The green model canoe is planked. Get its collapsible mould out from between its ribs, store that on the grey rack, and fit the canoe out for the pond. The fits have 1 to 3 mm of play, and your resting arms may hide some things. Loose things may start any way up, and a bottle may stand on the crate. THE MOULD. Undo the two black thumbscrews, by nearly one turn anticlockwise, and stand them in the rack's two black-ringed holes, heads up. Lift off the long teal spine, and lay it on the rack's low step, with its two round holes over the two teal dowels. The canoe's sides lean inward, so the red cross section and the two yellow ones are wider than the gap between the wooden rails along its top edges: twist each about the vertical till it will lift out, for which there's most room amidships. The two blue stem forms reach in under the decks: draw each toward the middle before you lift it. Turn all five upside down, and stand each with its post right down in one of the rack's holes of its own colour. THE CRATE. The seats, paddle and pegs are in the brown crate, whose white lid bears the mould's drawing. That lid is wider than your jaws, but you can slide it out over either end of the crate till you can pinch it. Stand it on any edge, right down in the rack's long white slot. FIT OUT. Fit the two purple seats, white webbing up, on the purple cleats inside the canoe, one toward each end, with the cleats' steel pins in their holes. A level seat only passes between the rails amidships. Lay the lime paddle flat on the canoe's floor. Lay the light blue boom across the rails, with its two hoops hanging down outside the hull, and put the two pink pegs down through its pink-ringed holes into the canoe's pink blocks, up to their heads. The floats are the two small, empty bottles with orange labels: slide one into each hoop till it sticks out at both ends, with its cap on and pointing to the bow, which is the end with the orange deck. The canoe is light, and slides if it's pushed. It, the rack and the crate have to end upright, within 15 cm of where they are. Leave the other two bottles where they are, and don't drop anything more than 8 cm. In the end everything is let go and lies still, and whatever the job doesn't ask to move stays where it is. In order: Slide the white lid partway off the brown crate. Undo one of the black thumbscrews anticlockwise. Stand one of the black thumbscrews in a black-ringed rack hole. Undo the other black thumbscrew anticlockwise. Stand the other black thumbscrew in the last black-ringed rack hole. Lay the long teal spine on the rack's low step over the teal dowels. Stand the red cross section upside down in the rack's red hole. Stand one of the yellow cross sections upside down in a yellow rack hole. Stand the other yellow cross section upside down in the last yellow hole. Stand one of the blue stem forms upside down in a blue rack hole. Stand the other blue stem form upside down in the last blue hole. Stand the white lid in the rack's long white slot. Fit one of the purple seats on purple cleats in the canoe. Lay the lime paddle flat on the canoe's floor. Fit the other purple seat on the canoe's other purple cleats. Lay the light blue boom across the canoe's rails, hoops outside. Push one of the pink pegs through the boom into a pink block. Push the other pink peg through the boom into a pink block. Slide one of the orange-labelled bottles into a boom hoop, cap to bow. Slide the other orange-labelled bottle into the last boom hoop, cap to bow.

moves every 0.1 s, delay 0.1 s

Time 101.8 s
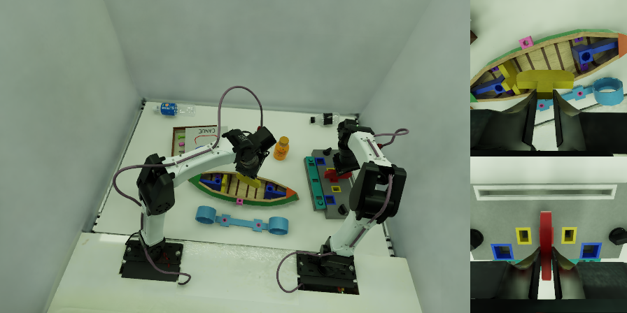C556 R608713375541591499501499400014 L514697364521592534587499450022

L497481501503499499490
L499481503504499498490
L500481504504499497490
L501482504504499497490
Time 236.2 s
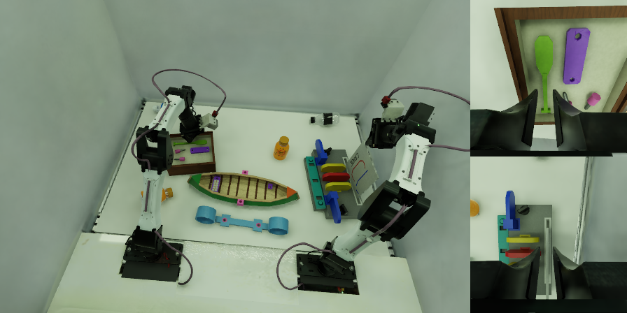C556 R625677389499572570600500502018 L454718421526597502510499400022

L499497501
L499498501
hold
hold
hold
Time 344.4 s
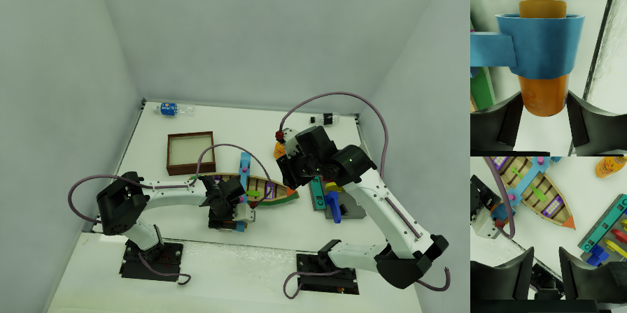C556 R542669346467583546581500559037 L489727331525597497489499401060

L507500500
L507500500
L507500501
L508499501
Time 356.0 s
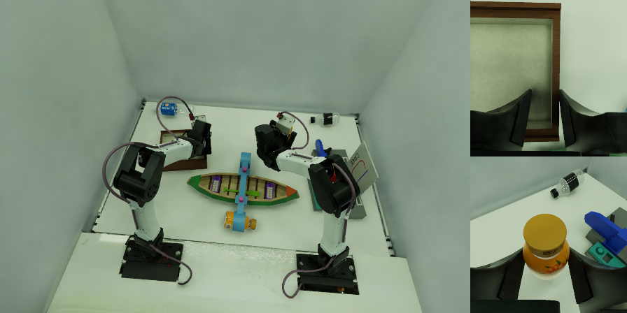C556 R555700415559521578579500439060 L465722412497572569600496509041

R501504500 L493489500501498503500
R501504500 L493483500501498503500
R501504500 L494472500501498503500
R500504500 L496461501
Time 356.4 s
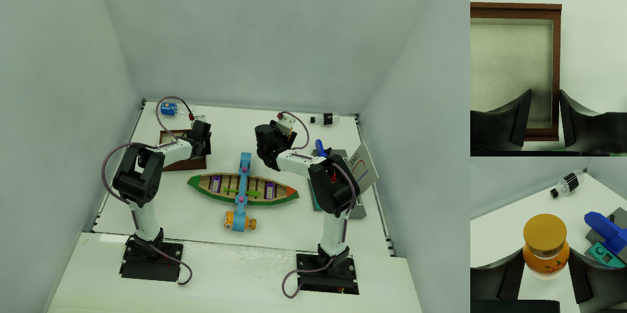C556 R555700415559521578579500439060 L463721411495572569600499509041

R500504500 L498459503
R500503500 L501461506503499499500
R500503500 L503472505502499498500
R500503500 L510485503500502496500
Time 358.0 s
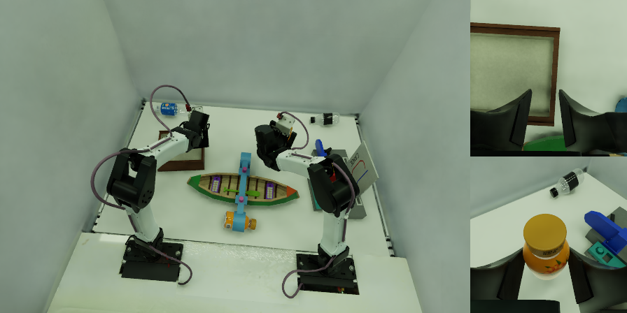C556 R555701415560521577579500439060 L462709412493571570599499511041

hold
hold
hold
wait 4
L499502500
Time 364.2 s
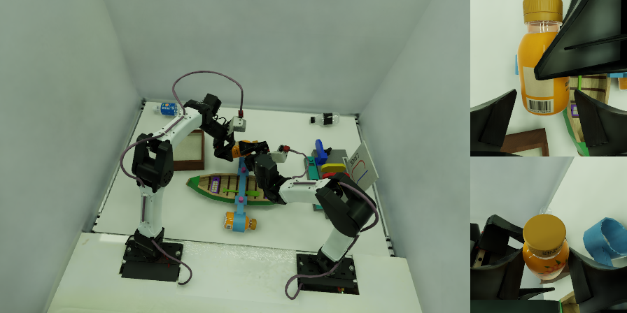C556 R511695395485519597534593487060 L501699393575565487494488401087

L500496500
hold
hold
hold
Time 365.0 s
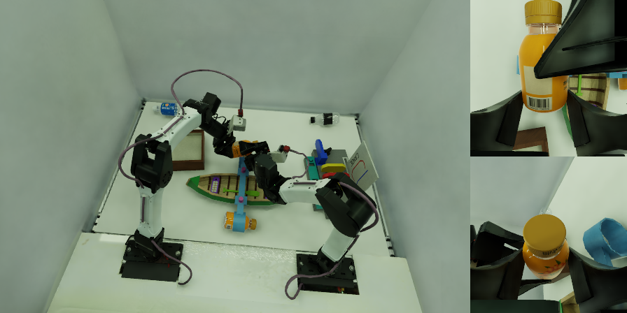C556 R511695395485519597534593487060 L501698393575565488494488401061

L500500501501500500460
L500500501501500500460
hold
hold
R499500500500500500523
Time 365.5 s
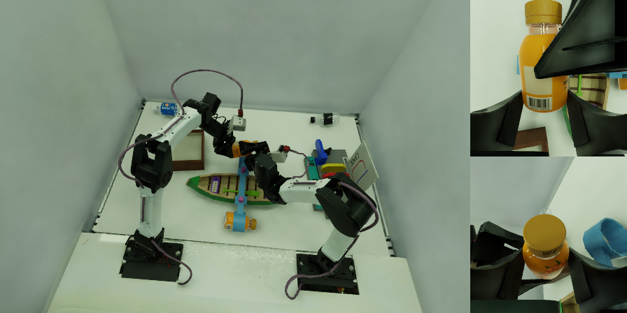C556 R511695395485519597534593487060 L501698393575565488494488401061

R499500500500500500523
R499500500500500500522
hold
L500502497
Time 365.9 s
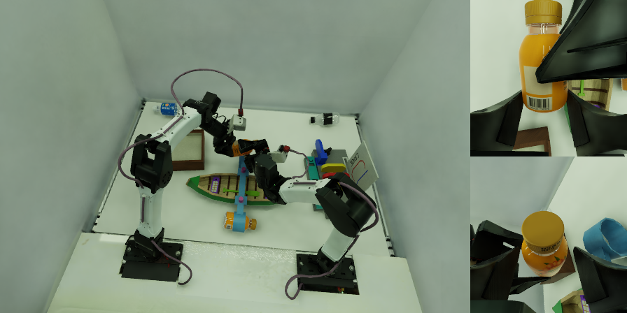C556 R511695395485519597534593487082 L501698394575565490494491401061

L500502497
L500502497
R500499494 L500502497
R501498487 L499502497
R504496472500499498500 L494504500499501503490
R506494461500499497500 L488507502500502505490
R514494453500488485500 L471513511504504513490
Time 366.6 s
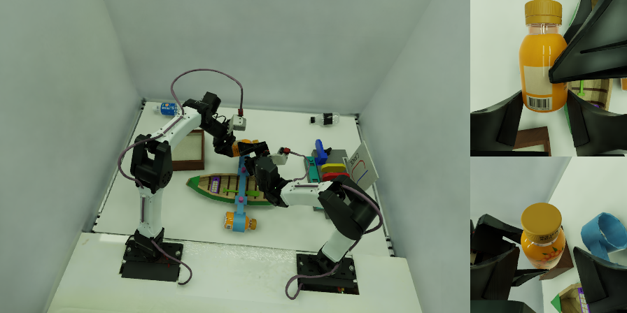C556 R511694388483520596536593487082 L500698393574566489494490401061

R520496451499477472500 L456518521508506520490
R526503450499467460500 L445528530510507526490
R525509449498460452500 L436540533510507529490
R524521447496456446500 L448548522506505524490
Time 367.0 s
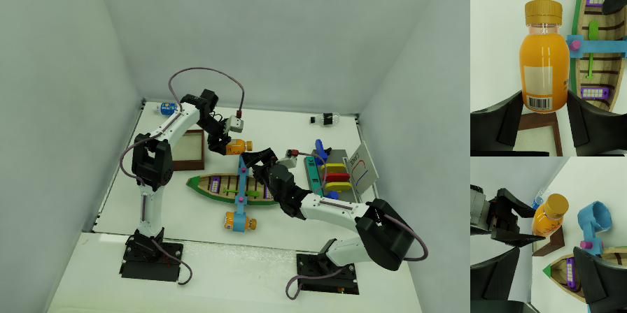C556 R516687375468522592552585498082 L492701398564577492490498401060

R523533442494454441500 L465548513503504517490
R522533440493452441500 L481548507501503510490
R524523440494451443500 L489551507500502505490
R527517442495452446500 L495550509501501503490
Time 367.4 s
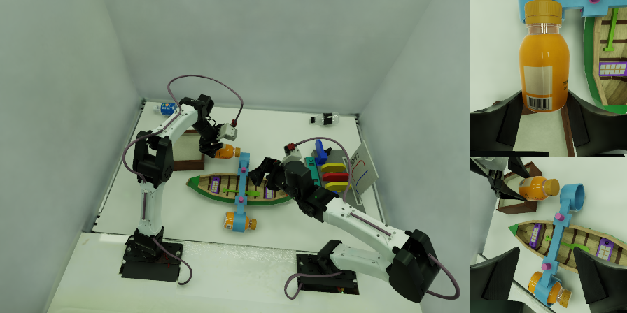C556 R523690358450549572584546527082 L482713400550586493487499401061

R530516443495454448500 L498549510
R529516449495460454500 L502543507
R526515455495465460500 L506535506
R520513466496473470500 L511528505499500503490
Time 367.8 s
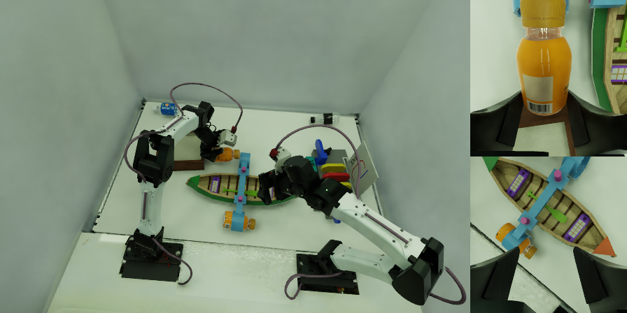C556 R529691346452570553582515555082 L482719401551586494486501401061

R516511477496480477500 L515523503499500503490
R511507488498488485500 L516522501498499503490
R505502496499492491500 L517520499497499503490
R501499500500495495500 L516520499496498503490
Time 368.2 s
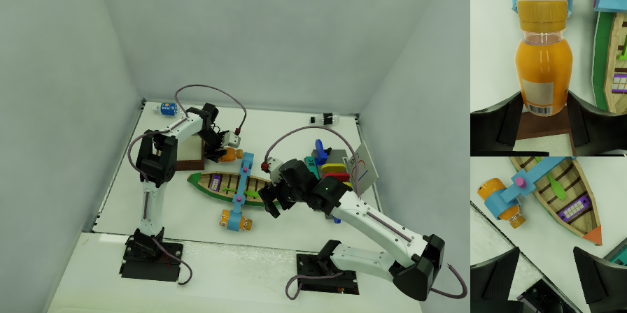C556 R534694338458581541572502569082 L486721402551586495485503401060

R498497502501497497500 L515518499496499503490
R497497504501498498500 L512516499496499503490
R496496504 L508514500497499503490
R496497504 L505513501497499502490
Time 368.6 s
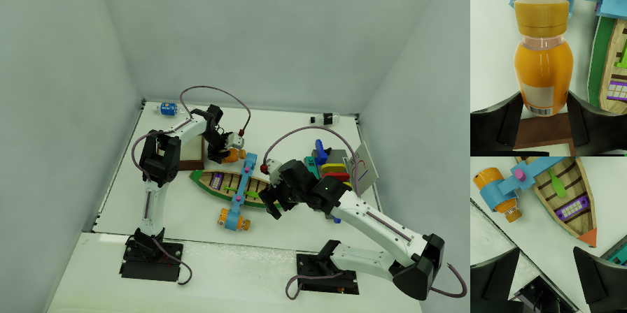C556 R534694337459582539571501571082 L490723401550586495486502401060

R498498502 L504513501497499502490
L504513501498500502490
L504513501498500502490
L503512501498500502490
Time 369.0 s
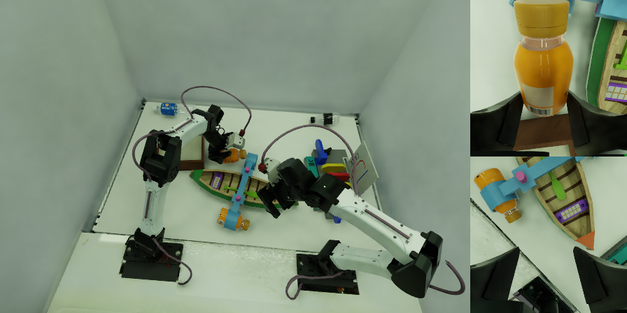C556 R534694338459582539570500572082 L491724401550586494486502401060

L501509500
L499506500
L497502500
L497501500
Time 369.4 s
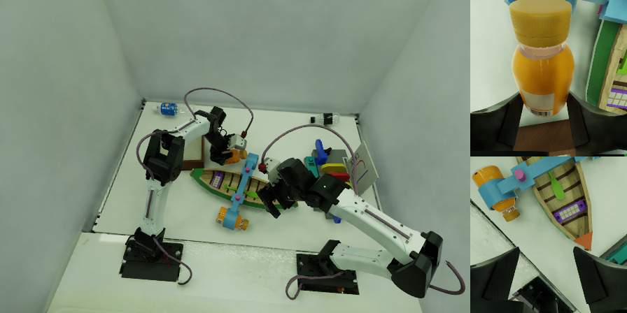C556 R534694338460582540570500571082 L492726401550586493486500401060

L497500501
L497500501
L497500501
L497500500
L497500500
L497500500
L498500500
L498500500
L498500500
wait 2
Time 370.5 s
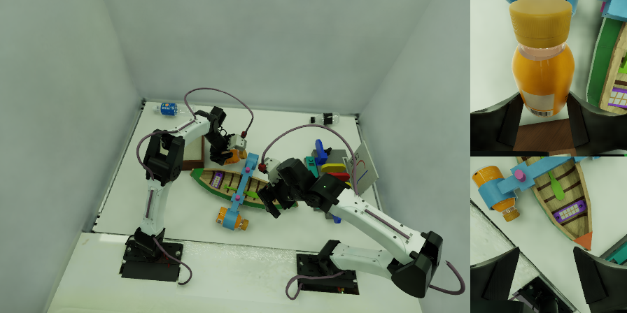C556 R534693338460582540570500571082 L490727402547588493486500401060

L502498499
L503497500
L503497500
L499496501
L495495502
L492495504500501500490
L489495505501502502490
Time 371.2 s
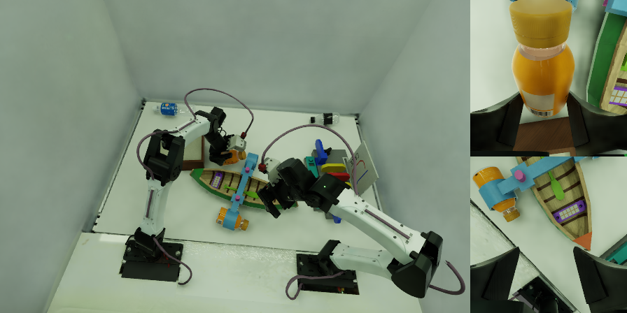C556 R534693338460582540570500571082 L489727401547588493486499401060

L490496508503504508490
L492498512505506514490
L492501513507508520490
L492504511507509523490
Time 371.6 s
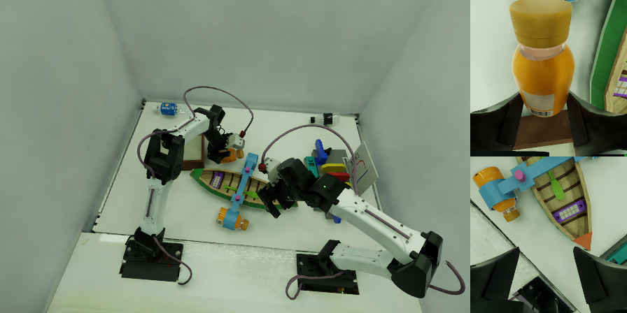C556 R534693338460582540570500571082 L487726405539592494485501401060

L494504506506510524490
L493503507506510525490
L491501507506508521490
L490499506505506518490
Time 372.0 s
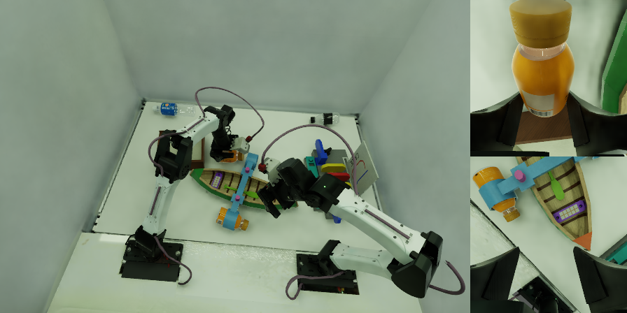C556 R534693338460582540570500571082 L487728407520598497476502403060

L491498503503505512490
L493497503503504508490
L496497502502503505490
L498497501502503504490
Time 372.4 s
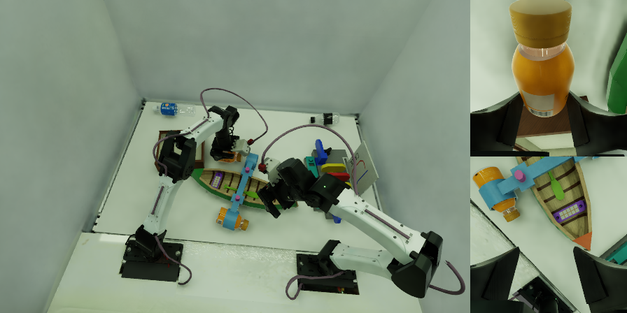C556 R534693338460582540570500571082 L485728408512599499474502403060

L499497501501503503490
L500498501501502502490
L502498501
hold
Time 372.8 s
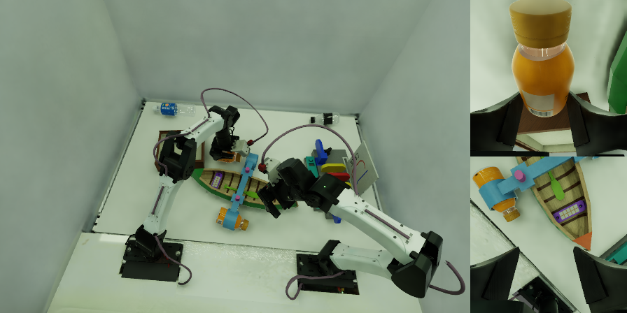C556 R534693338460582540570500571082 L484728408509600500472502404060

hold
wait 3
L504500499
L507500498
L512500497
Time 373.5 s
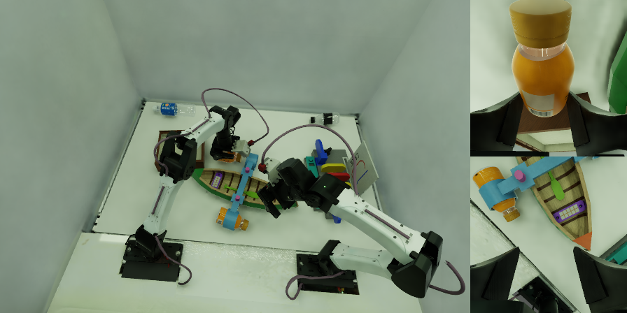C556 R534693338460582540570500571082 L485728408509600500472503404060

L515500495
L516500494
L516500493
L514500493
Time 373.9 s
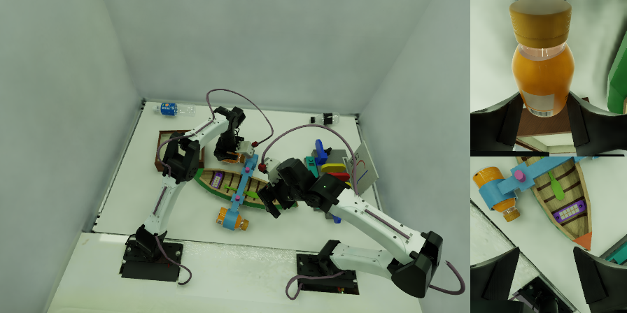C556 R534693338460582540570500571082 L490728407509600500469503405060

L514500494499497500490
L512500494499497500490
L510500495499496500490
L505500496499496500490
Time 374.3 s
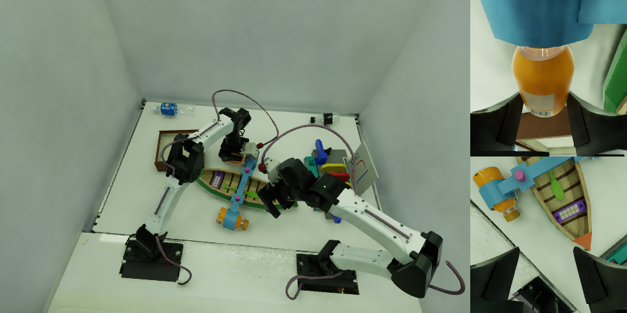C556 R534693338460582540570500571082 L495728406510600500468503405060

L502500497500496500490
L499500498500496500490
L499500498500497500490
L498500498499497500490
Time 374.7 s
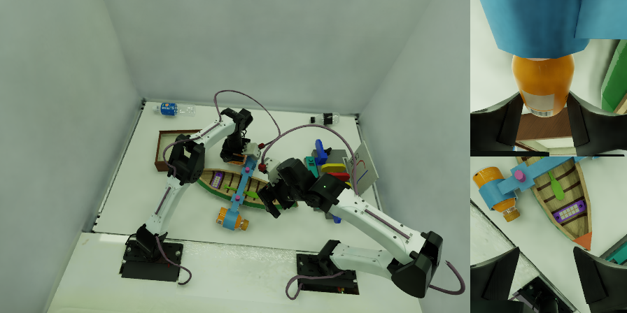C556 R534693338460582540570500571082 L496728405509600500469503405060

L498500497499497500490
L498500497
L499500498
L499500498
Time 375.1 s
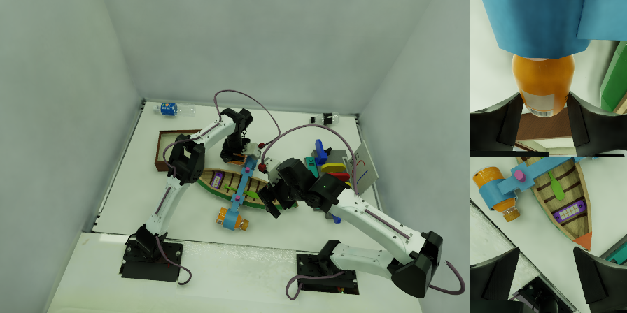C556 R534693338460582540570500571082 L496728405509600500471503404060

L499500498
L499500498
hold
hold
